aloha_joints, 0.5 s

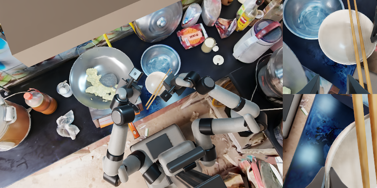R joints -22 129 50 -128 81 14 -86, 325 -90 252, 5 35 -94, 92 36 18, 4. L joints 4 149 85 -80 105 73 -75, 377 45 380, 23 -65 -72, -91 -41 8, 27. Camera 127 155 1231, 24 -12 -96, -45 -89 0
[0.073, 2.605, 1.486, -1.405, 1.833, 1.275, -1.312, 0.29, -0.385, 2.248, 0.873, -2.236, 1.422, 0.249, -1.501, 0.04]

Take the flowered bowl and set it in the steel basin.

[-0.046, 2.349, 1.435, -1.429, 1.906, 1.410, -0.972, 0.31, -0.048, 2.343, 0.813, -1.978, 1.267, 0.006, -1.457, 0.00]
